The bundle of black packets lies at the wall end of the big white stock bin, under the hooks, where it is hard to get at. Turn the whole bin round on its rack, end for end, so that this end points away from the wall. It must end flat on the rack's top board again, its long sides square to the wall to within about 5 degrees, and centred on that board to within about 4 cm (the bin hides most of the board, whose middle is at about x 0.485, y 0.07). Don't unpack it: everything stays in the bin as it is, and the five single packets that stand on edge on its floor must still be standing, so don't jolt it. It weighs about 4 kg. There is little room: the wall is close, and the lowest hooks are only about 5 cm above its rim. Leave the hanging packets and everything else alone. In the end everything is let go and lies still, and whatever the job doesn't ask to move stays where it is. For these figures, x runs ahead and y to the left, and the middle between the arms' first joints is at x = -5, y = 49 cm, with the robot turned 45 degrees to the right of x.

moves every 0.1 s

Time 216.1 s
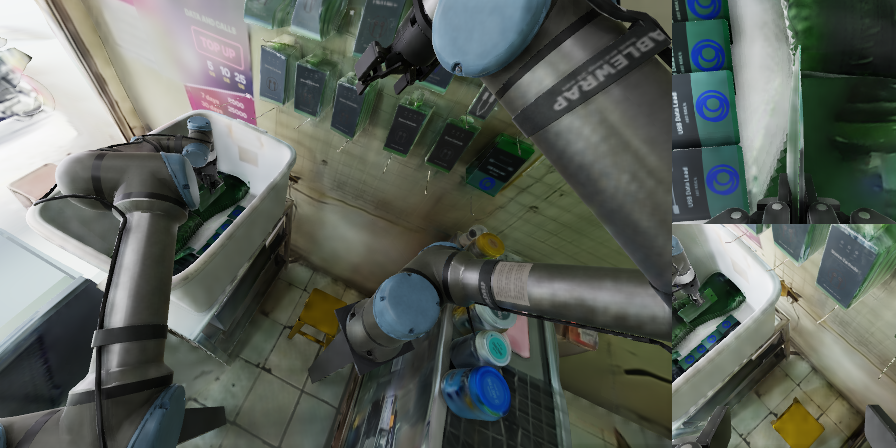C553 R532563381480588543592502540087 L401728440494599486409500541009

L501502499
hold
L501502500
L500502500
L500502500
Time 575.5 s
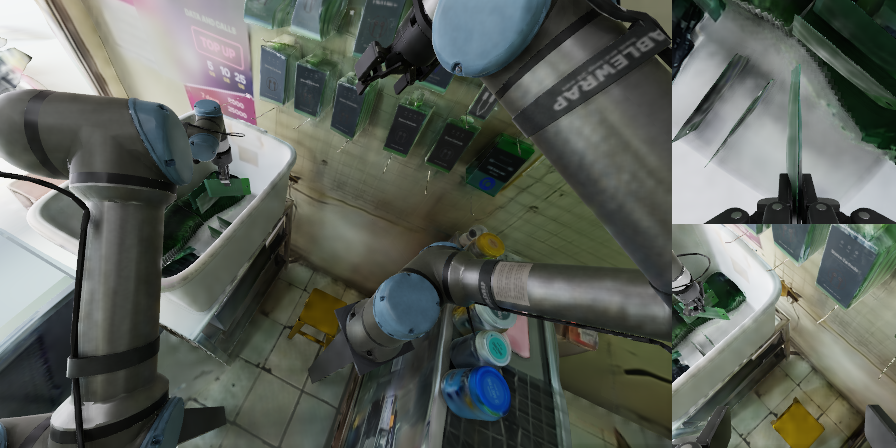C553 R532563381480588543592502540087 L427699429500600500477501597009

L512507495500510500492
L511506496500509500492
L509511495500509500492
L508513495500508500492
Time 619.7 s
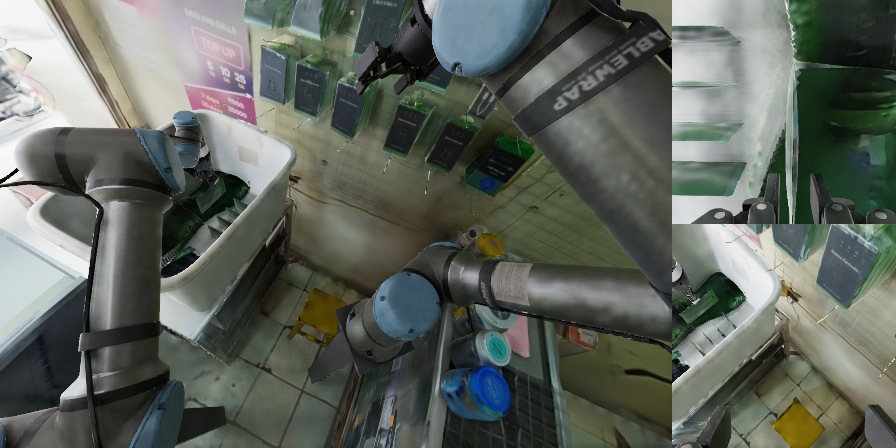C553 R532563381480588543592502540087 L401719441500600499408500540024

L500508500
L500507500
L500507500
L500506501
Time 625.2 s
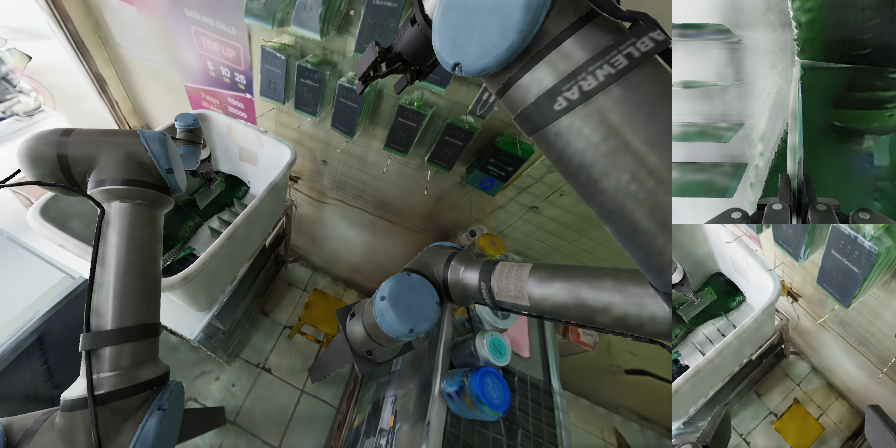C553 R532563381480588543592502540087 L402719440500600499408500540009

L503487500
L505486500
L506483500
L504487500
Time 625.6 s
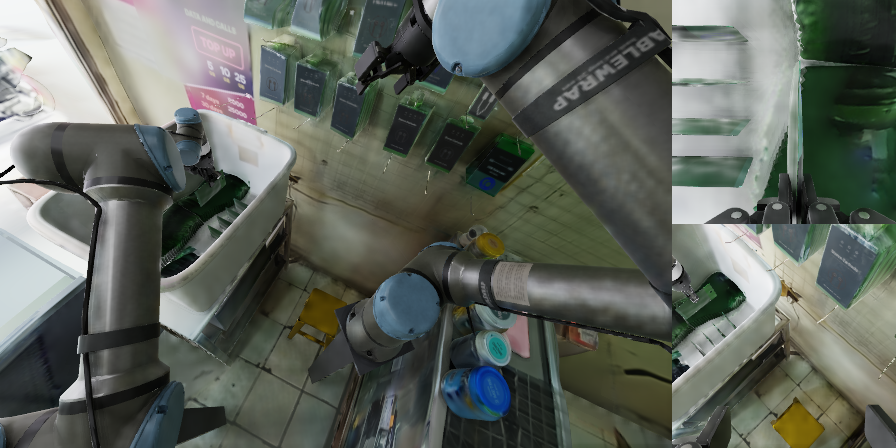C553 R532563381480588543592502540087 L404714440500600499408500540009

L507491501501506500492
L512494502501512500492
L515493502501515500492
L515494502501515500492
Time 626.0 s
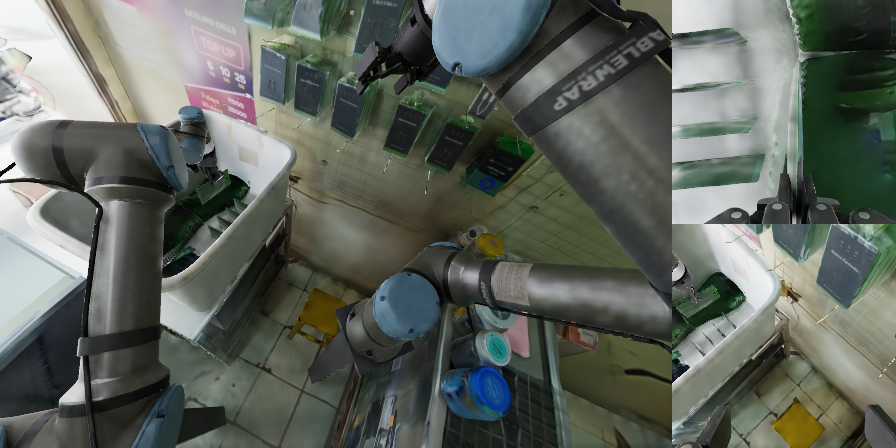C553 R532563381480588543592502540087 L408712441500600500415500552009

L515494503501515500492
L516496503501515500492
L516495503502515500492
L516495503502515501492
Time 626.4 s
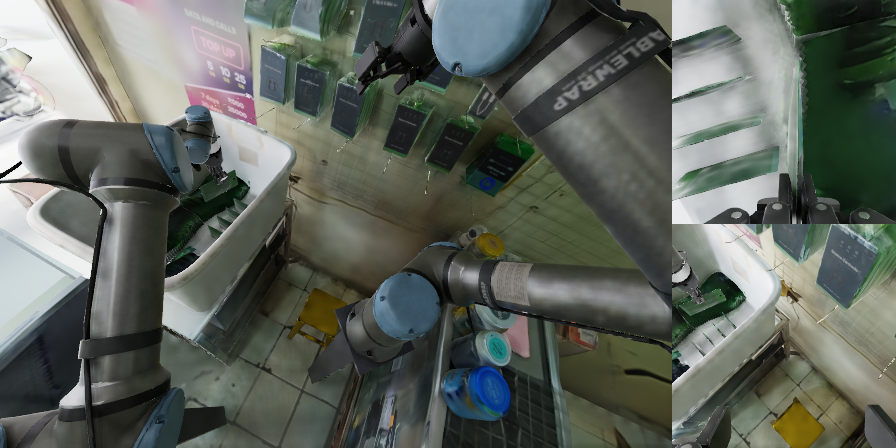C553 R532563381480588543592502540087 L414711441500600502426499568009

L515496503502515501492
L515497503501515501492
L515497504501515500492
L516497505501515500492
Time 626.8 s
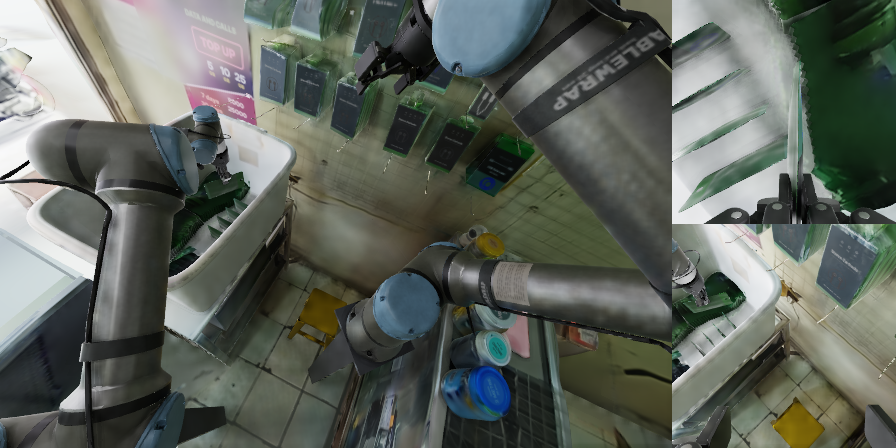C553 R532563381480588543592502540087 L419710442499600503441497580009

L516498504501515500492
L516500503501515500492
L516502502501515500492
L516502503501515500492
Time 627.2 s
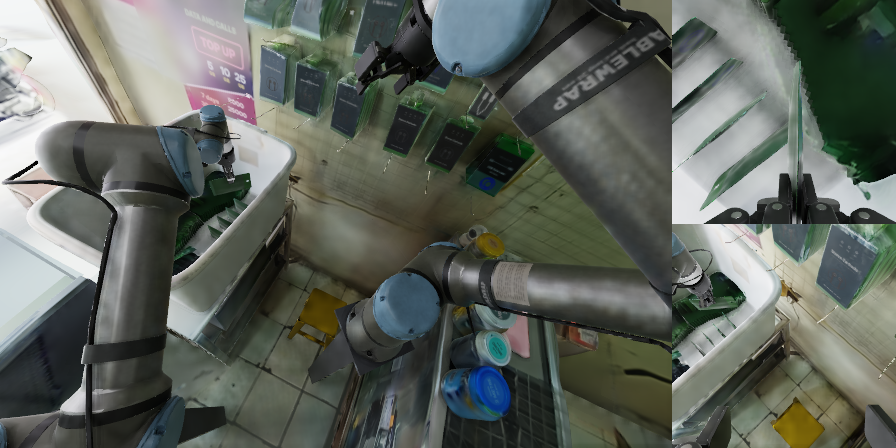C553 R532563381480588543592502540087 L425709444500600505457496590009

L516502504501515500492
L516502504501515500492
L516503503501515500492
L516504503501515500492
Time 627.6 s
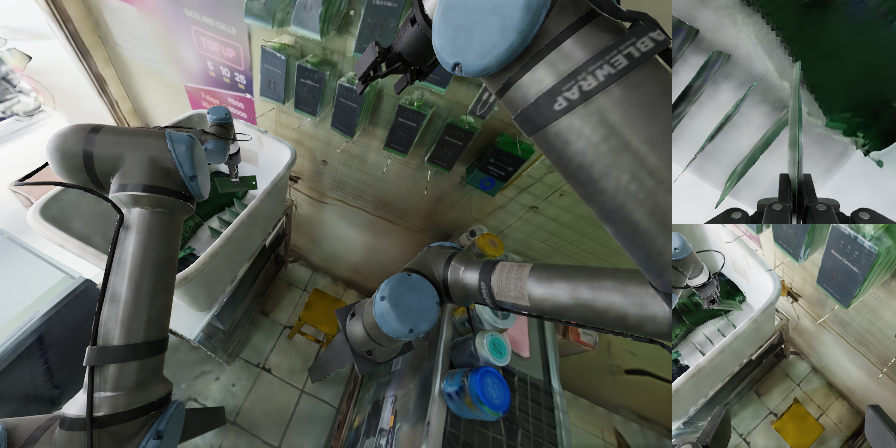C553 R532563381480588543592502540087 L431709445501600506475494597009

L516504503501515500492
L515505504501515501492
L515505503501515501492
L515506503501515501492
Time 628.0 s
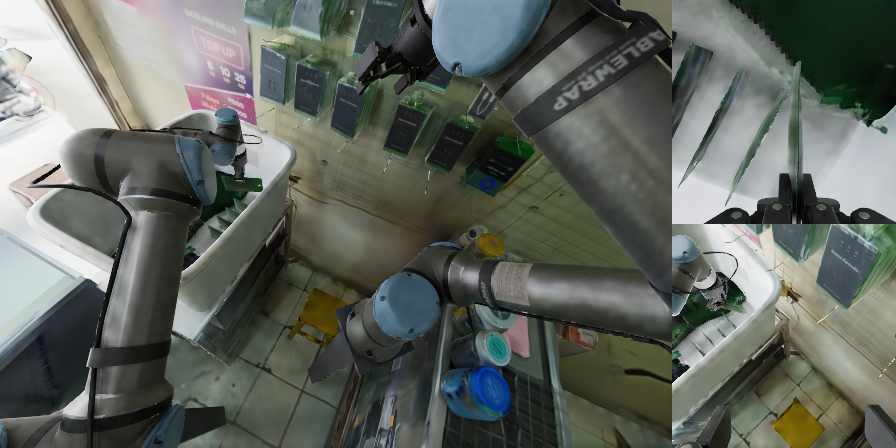C553 R532563381480588543592502540087 L436710446501600507494493600009

L515506503501515500492
L515507504501515500492
L514508504501515500492
L513510504501515500492
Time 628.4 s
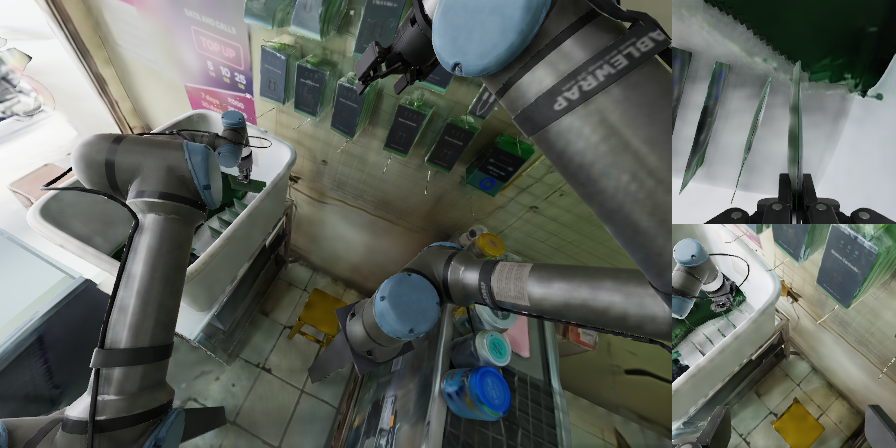C553 R532563381480588543592502540087 L442712448502600509513491599009

L512512504501515500492
L512513504501515500492
L509515503501515500492
L506516502501515500492
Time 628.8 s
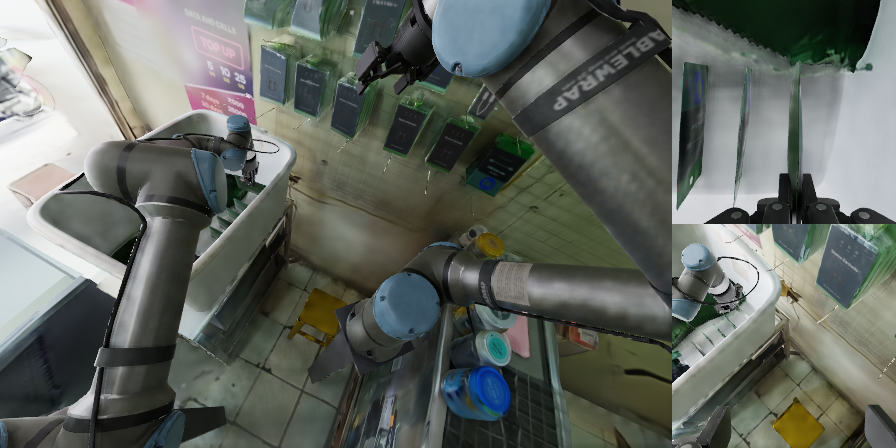C553 R532563381480588543592502540087 L445716449504599509532490594009

L504517502501515500492
L503517502500510501492
L502518502499504501492
L501518500
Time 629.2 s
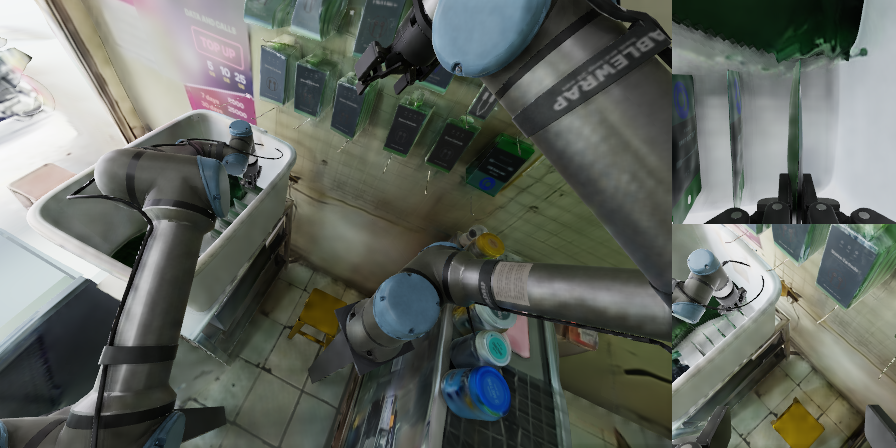C553 R532563381480588543592502540087 L446722450504600509542490590009

L500516500498500500492
L500516500498500501492
L500517501
L500519500498500501492
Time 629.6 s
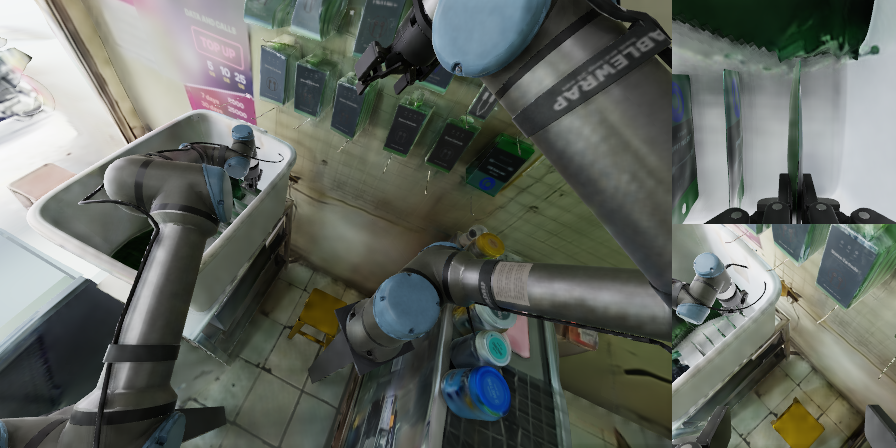C553 R532563381480588543592502540087 L447727450503600507542492591009

L501516500
L501516500498500501492
L501516500
L500517500498500501492
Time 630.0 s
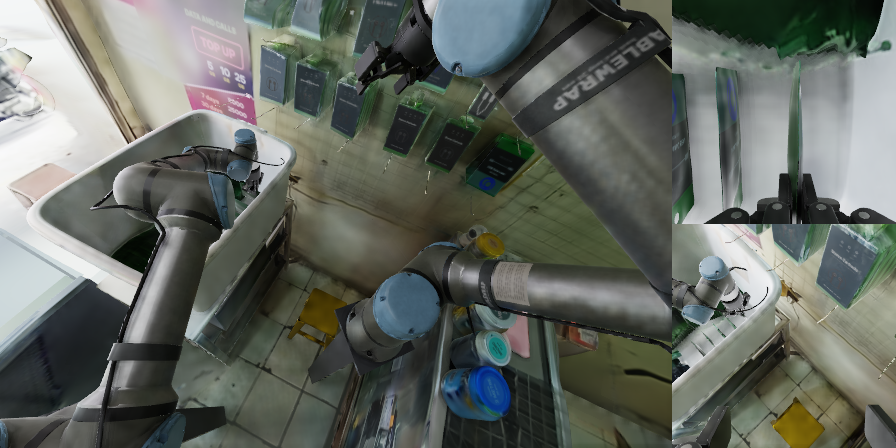C553 R532563381480588543592502540087 L447733451502600505542494591009

L500516499
L500511499
L500510499
L500509501499500500492
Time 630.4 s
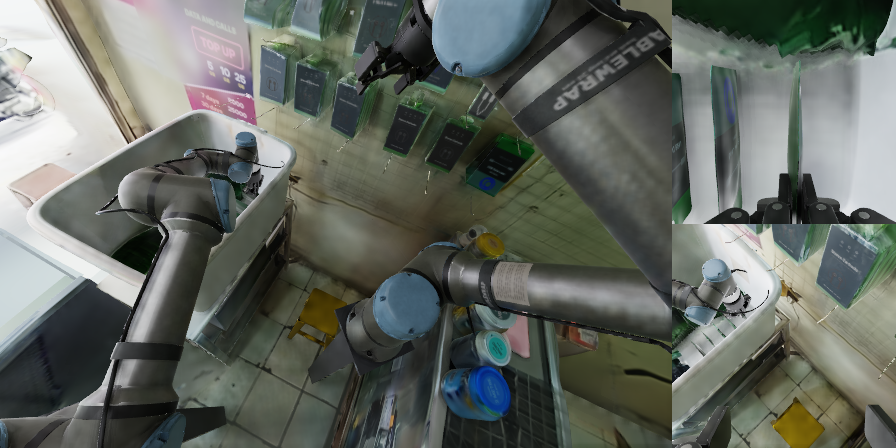C553 R532563381480588543592502540087 L447736451502600504542495591009

L500512500
L500511500498500501492
L500511499
L500509500
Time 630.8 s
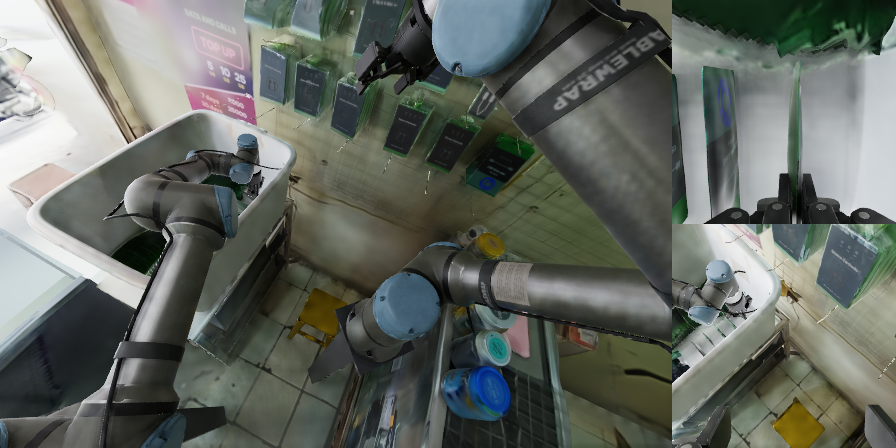C553 R532563381480588543592502540087 L447739451501600503542497591009

L500508499
L500506499
L500507499
L500507499
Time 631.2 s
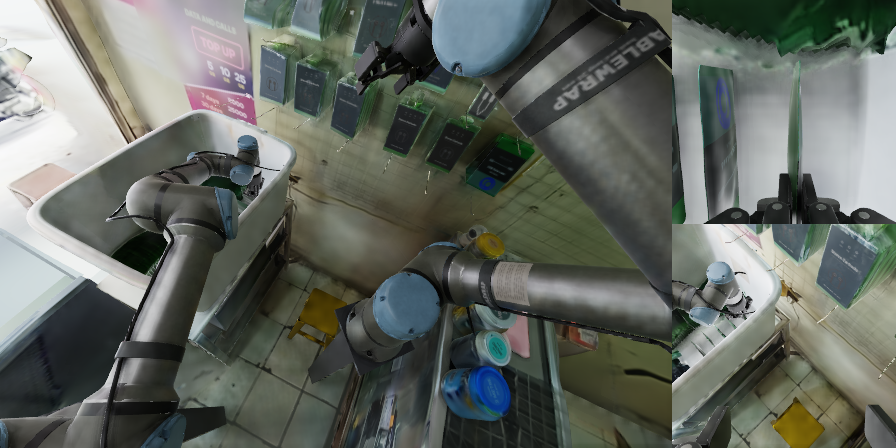C553 R532563381480588543592502540087 L447741451501600503542497591009

L500508499499500500492
L500506499
L500506499
L500506499
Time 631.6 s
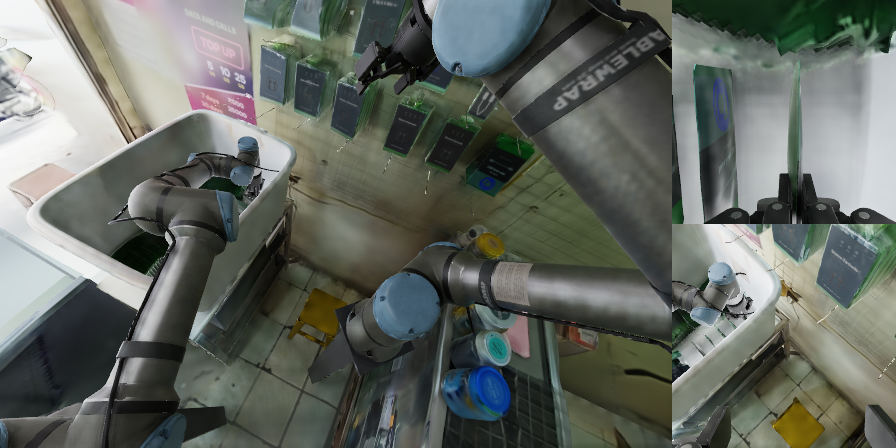C553 R532563381480588543592502540087 L447742451501600502542498591009

L500505499
L500505500499500500492
L500505499
L500505499
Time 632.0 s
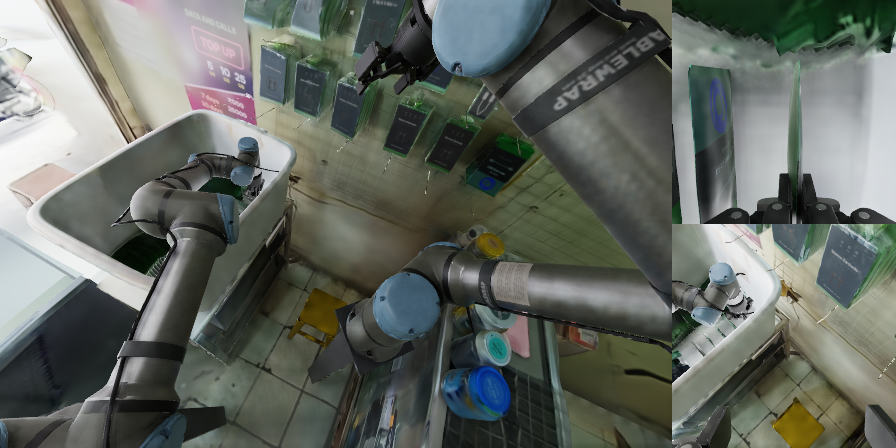C553 R532563381480588543592502540087 L447743451501600501542498591009

L500505498
L500505499
L500505499
L500504500
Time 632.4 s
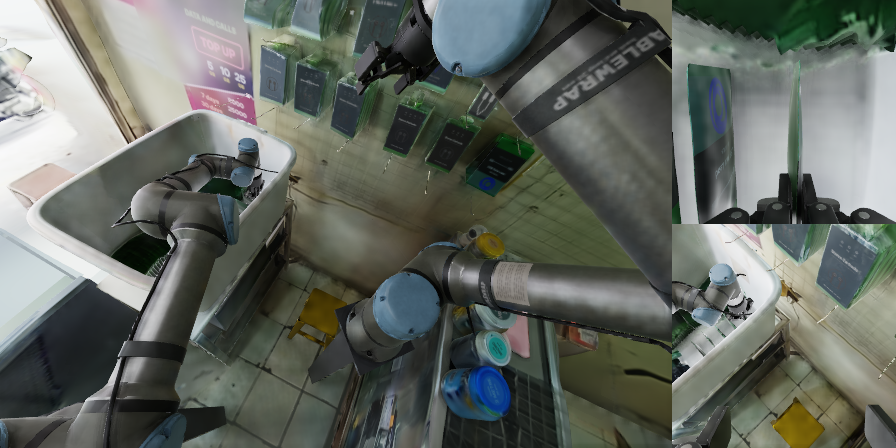C553 R532563381480588543592502540087 L447744451501600501542498591009

L500504499
L500504499
L500505499
L500505499
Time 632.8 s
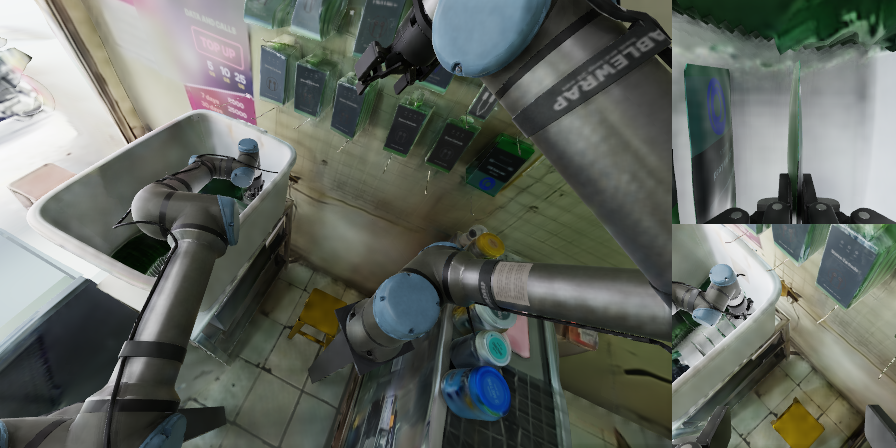C553 R532563381480588543592502540087 L447745451501600501542498591009

L500504499
L500503499
L500502499
hold
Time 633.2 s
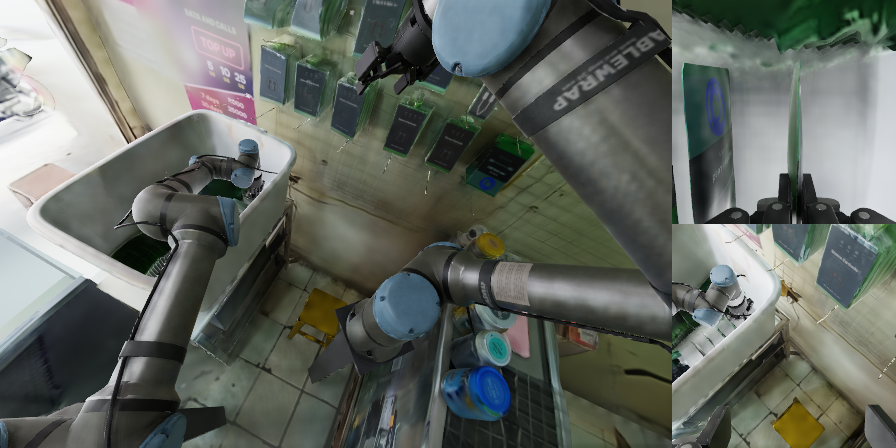C553 R532563381480588543592502540087 L447746451501600501542499591009

hold
L500500500500500501514
hold
hold
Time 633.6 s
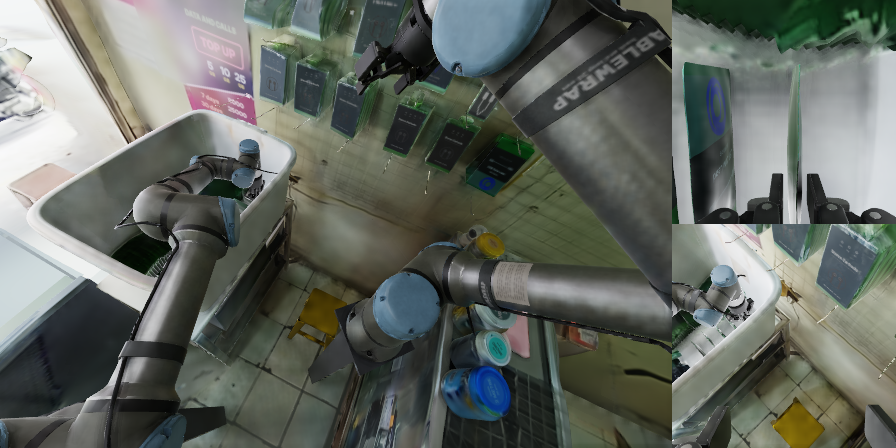C553 R532563381480588543592502540087 L447746451500600501542499591020

L500501500500500500494
L500501500500500500490
L500500500500500500491
hold
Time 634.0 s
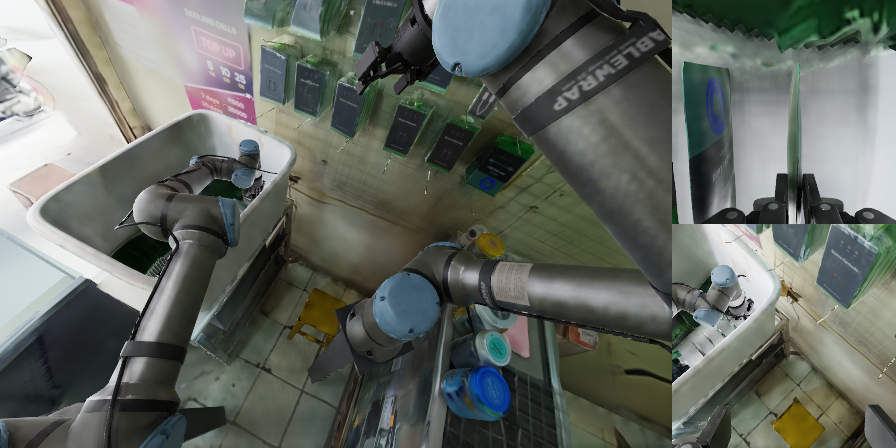C553 R532563381480588543592502540087 L447746451500600501542499591012

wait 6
L500499500500500500505
L500499500500500500505
L500499500500500500505
hold
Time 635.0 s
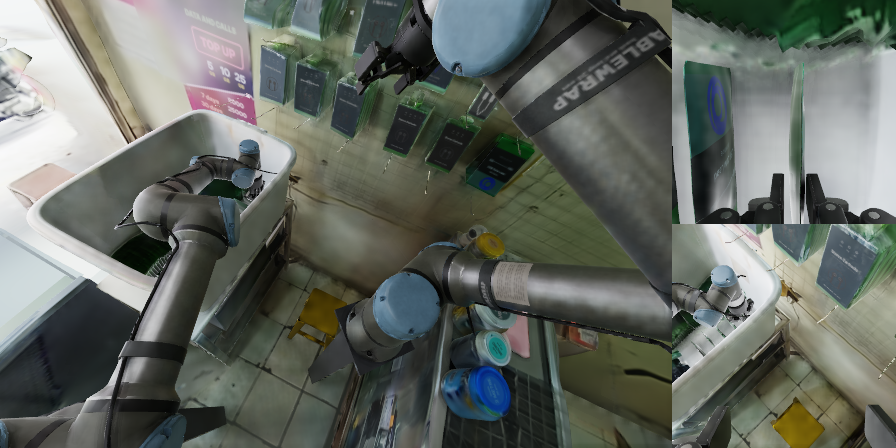C553 R532563381480588543592502540087 L447746451500600501542499591018

hold
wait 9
L500500501500500500512
L500500501500500500512
L500500500500500500511
